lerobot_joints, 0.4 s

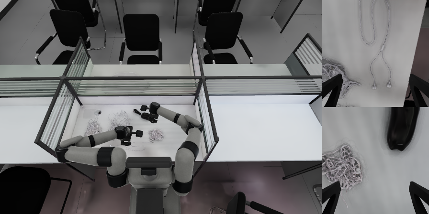R joints -56 17 -61 -91 -1 73 -59, 481 -9 135, 4 11 -99, 96 -28 1, 89. L joints -55 74 -75 -142 -6 57 -57, 299 174 146, -1 -1 -100, -100 2 1, 89. Camera -199 -37 1302, 55 -2 -83, -2 -100 1
{"right_j1.pos": -55.5, "right_j2.pos": 17.0, "right_j3.pos": -60.9, "right_j4.pos": -91.1, "right_j5.pos": -1.3, "right_j6.pos": 73.2, "right_j7.pos": -59.2, "right_grip.pos": 99, "left_j1.pos": -54.5, "left_j2.pos": 73.6, "left_j3.pos": -75.2, "left_j4.pos": -142.2, "left_j5.pos": -5.7, "left_j6.pos": 57.3, "left_j7.pos": -57.0, "left_grip.pos": 99}

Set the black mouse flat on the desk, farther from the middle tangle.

{"right_j1.pos": -51.5, "right_j2.pos": 7.8, "right_j3.pos": -56.0, "right_j4.pos": -78.6, "right_j5.pos": -4.6, "right_j6.pos": 69.2, "right_j7.pos": -57.1, "right_grip.pos": 99, "left_j1.pos": -54.5, "left_j2.pos": 73.6, "left_j3.pos": -75.2, "left_j4.pos": -142.2, "left_j5.pos": -5.7, "left_j6.pos": 57.3, "left_j7.pos": -57.0, "left_grip.pos": 99}
